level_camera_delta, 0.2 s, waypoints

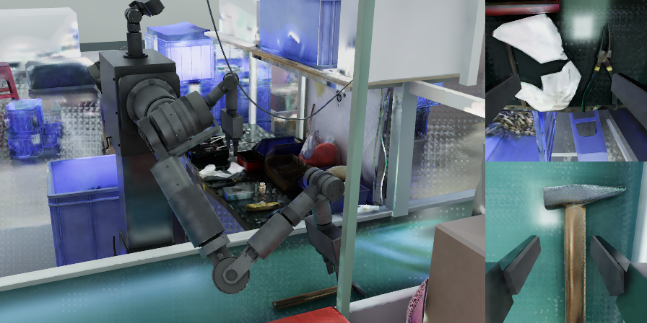R 252 819 1352, 24 97 9, 38 -1 -92, 44. L -44 758 2219, 0 100 1, 34 1 -94, 80. Camera 871, 0 34 94, 100 0 0

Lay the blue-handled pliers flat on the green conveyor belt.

R479495544501499498501
